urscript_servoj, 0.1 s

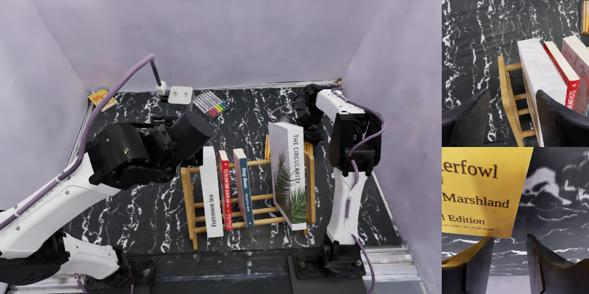R joints -2 130 104 -62 0 -90, 440 -358 25, 3 -1 -100, 100 -4 3, 34. L joints -64 81 103 -74 -43 -41, 217 84 338, 81 -10 -58, -12 -99 0, 50. Camera -119 4 830, 56 -1 -83, -4 -100 -2
servoj([-0.0424, 2.2713, 1.8130, -1.0906, -0.0014, -1.5727]) # right
rq_move(162) # right
servoj([-1.1152, 1.4221, 1.7910, -1.2896, -0.7472, -0.7238]) # left
rq_move(119) # left

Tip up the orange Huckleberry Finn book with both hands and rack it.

servoj([0.0080, 2.3185, 1.8541, -1.1163, -0.0303, -1.6634]) # right
rq_move(165) # right
rq_move(122) # left
